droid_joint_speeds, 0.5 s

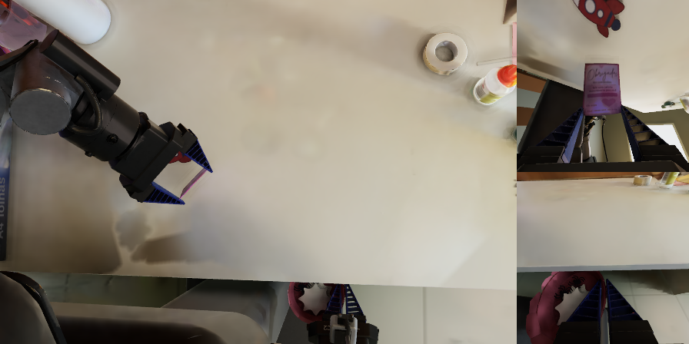R joints 47 -28 39 -80 -42 -47 -114, 26 -242 -48, 85 1 -53, 1 -100 0, 11. L joints -53 46 -61 -103 96 70 -16, 209 9 114, -38 -44 -81, 75 -66 1, 70. Camera 176 -210 842, 7 15 -99, 1 -99 -15

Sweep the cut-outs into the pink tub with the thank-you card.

[0.00, 0.00, 0.00, 0.00, 0.00, 0.00, 0.00, 1.00, 0.00, 0.06, 0.04, 0.08, 0.06, 0.04, 0.09, 0.71]
